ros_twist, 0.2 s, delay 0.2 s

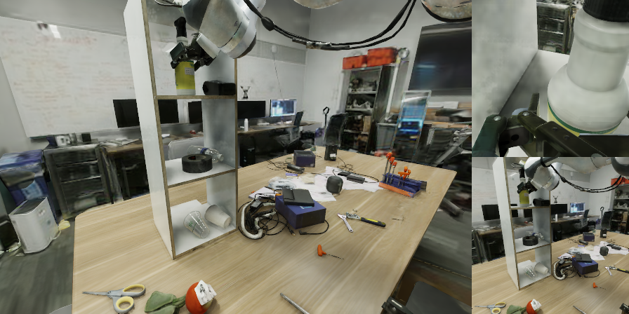R 889 74 708, 88 22 -42, 25 -97 1, 87. Camera 165 367 600, 78 -56 -28, -59 -81 -1

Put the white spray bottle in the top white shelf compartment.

twist: {linear: {x: -0.095, y: -0.021, z: 0.018}, angular: {x: 0.00, y: 0.00, z: 0.00}}
gripper: {position: 0.088}
